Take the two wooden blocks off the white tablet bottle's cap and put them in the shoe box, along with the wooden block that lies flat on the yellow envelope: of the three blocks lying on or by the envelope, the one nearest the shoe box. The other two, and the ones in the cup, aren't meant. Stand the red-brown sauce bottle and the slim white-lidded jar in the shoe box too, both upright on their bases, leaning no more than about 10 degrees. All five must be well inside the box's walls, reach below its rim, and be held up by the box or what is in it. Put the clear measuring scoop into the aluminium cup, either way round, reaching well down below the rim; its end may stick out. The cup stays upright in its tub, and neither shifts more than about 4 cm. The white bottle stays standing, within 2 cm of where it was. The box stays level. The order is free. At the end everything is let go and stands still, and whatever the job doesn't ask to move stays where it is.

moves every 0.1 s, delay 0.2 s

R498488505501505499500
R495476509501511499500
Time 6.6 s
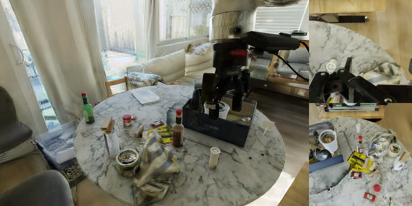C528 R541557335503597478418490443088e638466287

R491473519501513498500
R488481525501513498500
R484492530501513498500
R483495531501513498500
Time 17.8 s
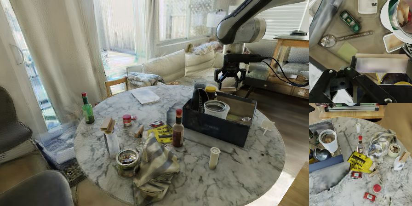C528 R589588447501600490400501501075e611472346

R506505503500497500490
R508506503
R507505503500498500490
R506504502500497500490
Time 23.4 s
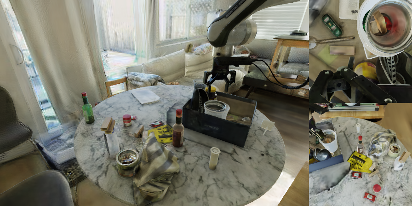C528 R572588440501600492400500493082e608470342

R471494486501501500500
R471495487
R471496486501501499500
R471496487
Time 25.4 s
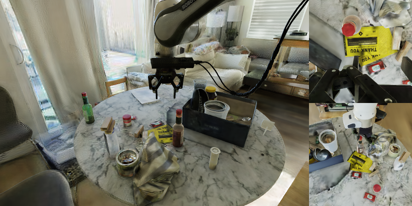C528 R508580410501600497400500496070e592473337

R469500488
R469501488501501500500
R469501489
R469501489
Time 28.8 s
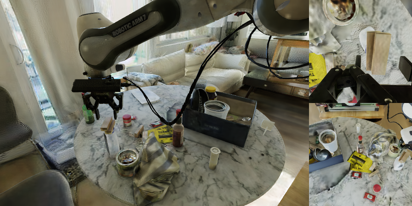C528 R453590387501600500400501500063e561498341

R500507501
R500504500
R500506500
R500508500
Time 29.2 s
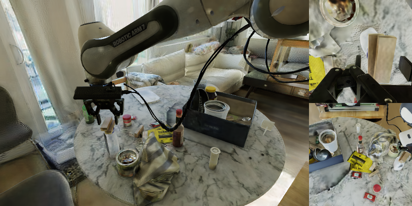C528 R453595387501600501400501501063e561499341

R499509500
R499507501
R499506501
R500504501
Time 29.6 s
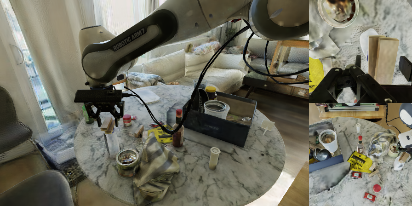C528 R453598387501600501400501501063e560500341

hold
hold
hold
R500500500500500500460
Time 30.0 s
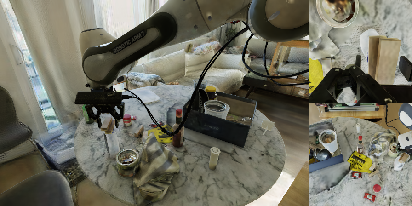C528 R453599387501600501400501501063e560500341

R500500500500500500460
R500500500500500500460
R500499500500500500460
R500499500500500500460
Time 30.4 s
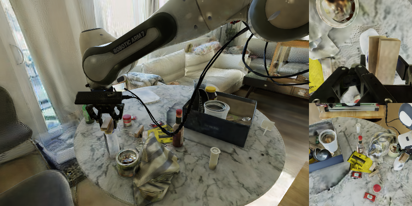C528 R453599387501600501400501501046e560500341

R500500500500500500468
R500501500500500500475
R500500500500500500475
R500500500500500500475
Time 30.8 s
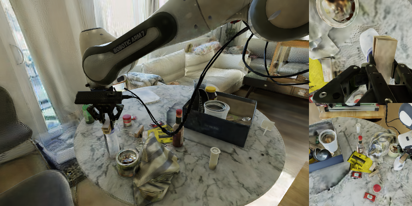C528 R453599387501600501400501501025e560500341

R502488501500498500490
R505476502500497500490
R517472506499494500490
R527478510499491500490
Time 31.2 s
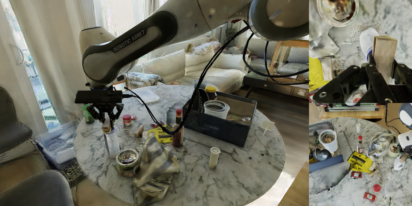C528 R454596387501600501400501500025e561499341

R532488513499490500490
R530489511500490501490
R529490510499491501490
R530491511499491501490
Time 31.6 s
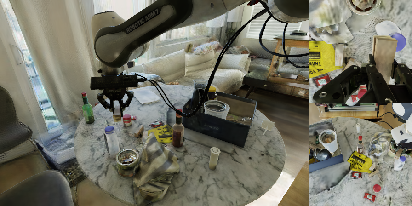C528 R464588392501600501401502487025e568490341

R531492513499490500490
R530492511500490500490
R530493510500491501490
R531493511500491501490
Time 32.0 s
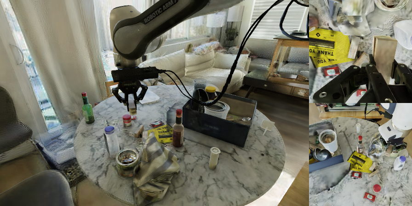C528 R477584398502600501404502473025e577483341

R531495512499490501490
R530495512499490501490
R530495512499491501490
R531495512500491500490
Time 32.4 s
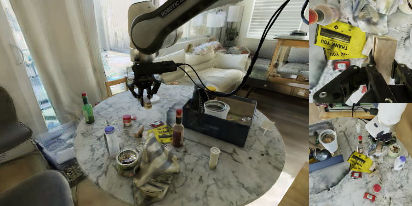C528 R491582404501600501409501460025e584477339

R531495511500490500490
R530496512500490501490
R531497512500491501490
R531498513500491501490
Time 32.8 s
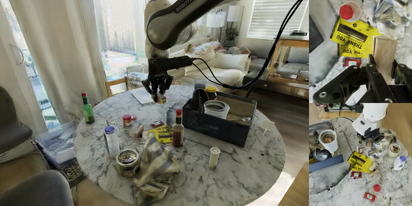C528 R504580409501600501415502447025e591473338

R530498512499490500490
R530498512499490501490
R531498512500491501490
R532498512500491501490
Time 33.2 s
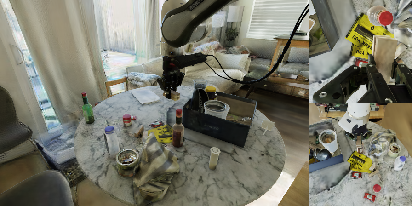C528 R517579415501600501423501436025e596471336

R531499512500490500490
R530499513500490500490
R530500513500491500490
R530501513500491501490
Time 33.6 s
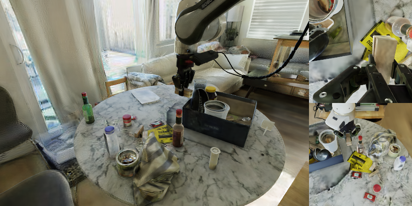C528 R531579421501600501433501425025e601469335

R530502513500490501490
R531502512500490501490
R530502512500491500490
R530502513500491501490
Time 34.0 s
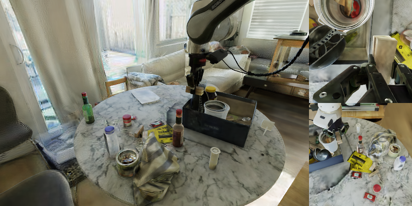C528 R544580427501600501445501417025e604468334

R530504513500490501490
R531504513500490501490
R529505512500491500490
R528505513500491500490
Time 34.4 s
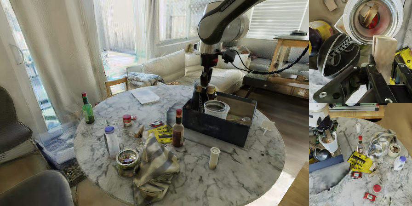C528 R558581433500600501457501410025e607467335

R529508513500490500490
R530509514500490501490
R528511513500491501490
R527512513500491501490
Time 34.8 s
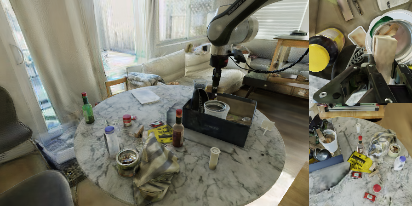C528 R571584438501600501470501405025e609468337

R526514513500490500490
R526516513500490500490
R525518513500491500490
R523521512500491501490
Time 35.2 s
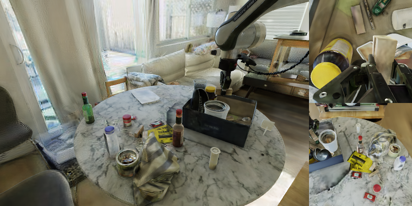C528 R583590444501600501484501401025e611469341

R519525510500490501490
R516527509500490501490
R510530507500491500490
R507531506500491500490
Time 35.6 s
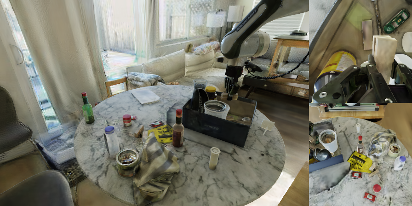C528 R593600448500600500498500400025e612473348

R502533503500494500490
R500530502
R499519502
R499513502
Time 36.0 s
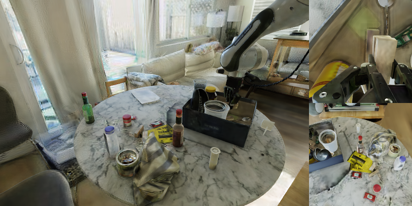C528 R595614449501600500508500400025e611478355

R500512502
R499516501
R499514502
R499506502
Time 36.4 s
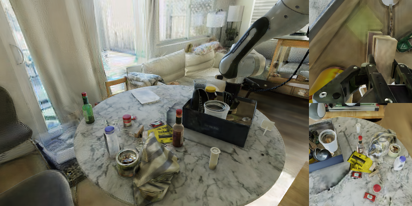C528 R595620449501600500508500400025e611481359

R500504502
R500506501
R500508501
R499507502
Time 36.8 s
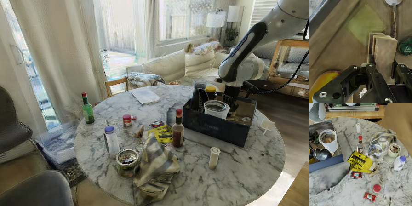C528 R595624449501600500508500400025e610482361

R499506502
R499504502
R499502501
hold
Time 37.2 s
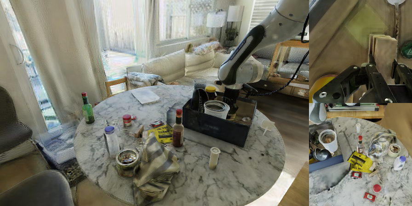C528 R595627449501600500508500400025e610484363

hold
hold
R499500501500500500514
R500500501500500501514
R500500501500500500514
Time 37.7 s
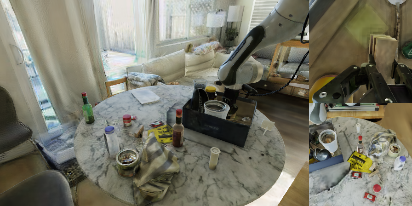C528 R595627449501600500508500400025e610484363

R500500500500500500507
R499486500
R500472500
R501452499
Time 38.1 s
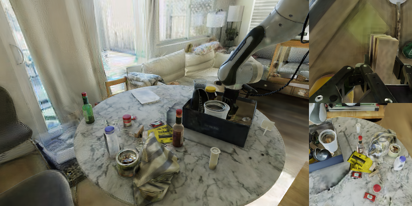C528 R595627450500600500508500400039e611483362

R501444497
R499443495
R496445493500501500500
R486459488500502500500
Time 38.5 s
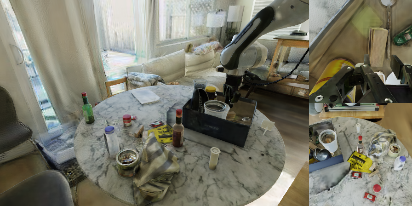C528 R595607450500600501508501400039e612476353

R478471483
R474483481499502500500
R476484481
R475486481500502500505
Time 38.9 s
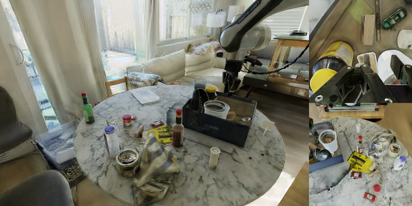C528 R588591445500600501506501400039e612470342

R473488480500502500505
R473491479500502500505
R474492480
R474493480500502500500
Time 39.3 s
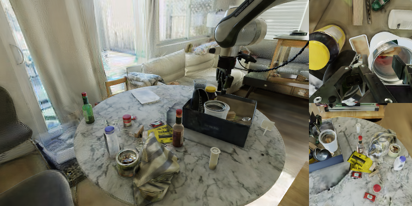C528 R576585438500600501503501400044e611467336

R473493480
R473494480500502500500
R473494479
R473496479500502500500
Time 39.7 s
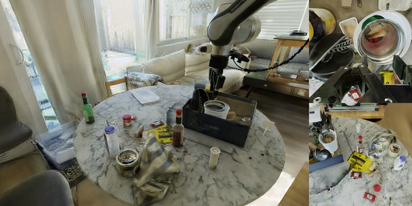C528 R564582430500600501501501400045e610466331

R473496480500503500500
R473497480
R473497479500502499500
R473497479500502499505
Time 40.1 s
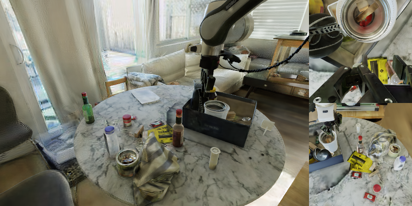C528 R552581422499600501498501400045e609465328

R473497480500502500505
R473498481499502500505
R473498481
R483499489
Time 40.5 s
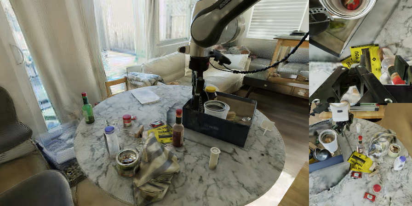C528 R540580413500600501495501400051e607465326

R487499491500501500500
R488500491
R482500488500502500500
R489500493
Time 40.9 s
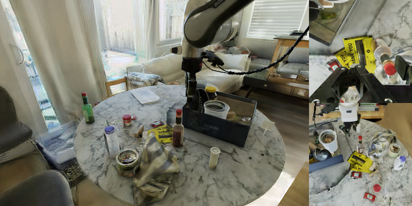C528 R532579408500600500494500400052e605465326

R493500497
R493500495
R491500494
R494500495
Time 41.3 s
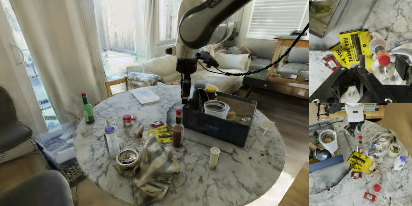C528 R527579405499600501492500400052e604465326

R495500497
R495500496
R494500496
R496500496500501500500
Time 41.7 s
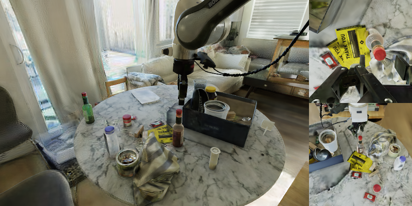C528 R524580403499600501492501400052e603465326

R499500498
hold
hold
hold
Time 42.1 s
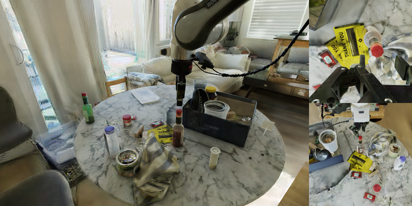C528 R523580402499600501491501400052e603466326

R501510499
R501520498
R500517499
R499513500
R500510500500501499500
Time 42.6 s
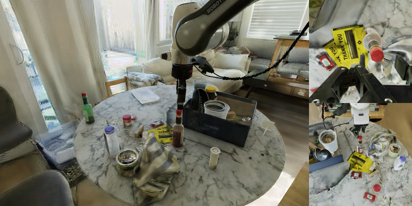C528 R523585401500600500491500400052e602466327

R500515500
R499514501
R499506501
R500504500
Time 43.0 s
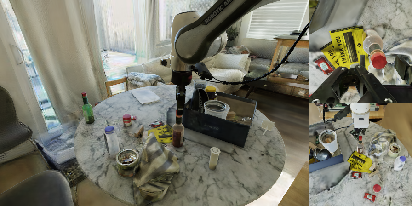C528 R524590401500600500491500400052e601467330

R499506500
R499509500
R499509500
R500507500
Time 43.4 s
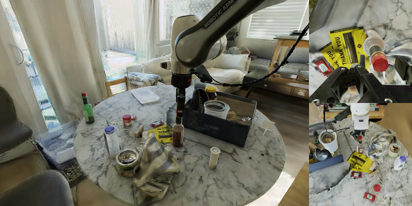C528 R524592401500600500491500400052e600468331

R500504500
R499502501
hold
hold
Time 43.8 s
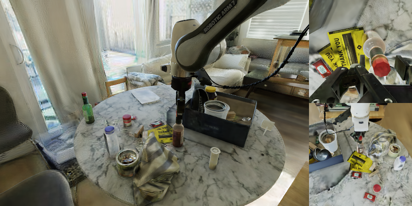C528 R524594401500600500491500400052e599468332

hold
R499500500500500500460
R499500500500500500460
R500500500500500500460
R500500500500500500461
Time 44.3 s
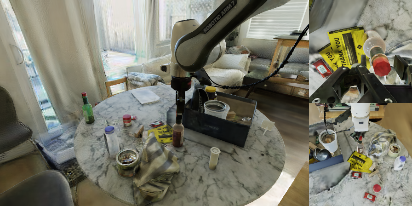C528 R523595401500600500491500400044e599468332

R500500500500500500471
R500500500500500500475
R500500500500500500475
R500487500500500500475
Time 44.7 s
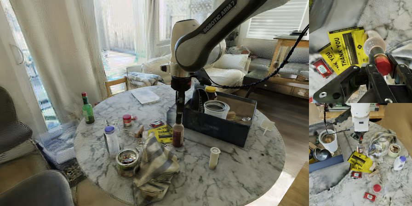C528 R523595401500600500491500400025e599468332

R501474501
R505454503
R509446505
R516448512
R520453516
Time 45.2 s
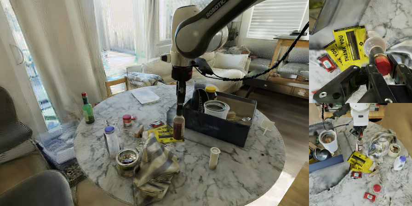C528 R524582402500600501490501400025e602466327

R523461519
R523465518
R522472517
R521477517
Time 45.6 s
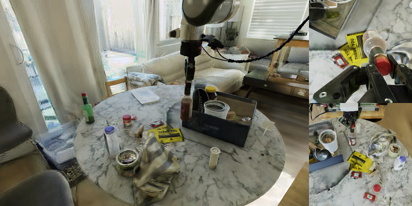C528 R533564410500600501490501400025e608464322

R520480516
R521480517
R522481517
R522483518
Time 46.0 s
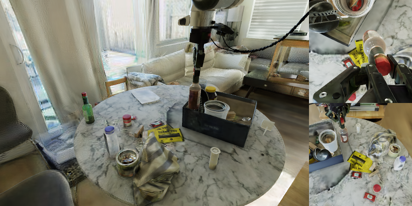C528 R542555418501600501490501400025e610463321

R522485518
R522486519
R523487520
R523489520
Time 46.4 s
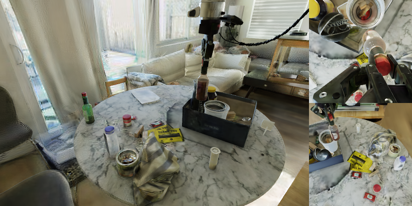C528 R552548426500600501490501400025e611463323

R524490521
R524491521
R524493521
R524494521
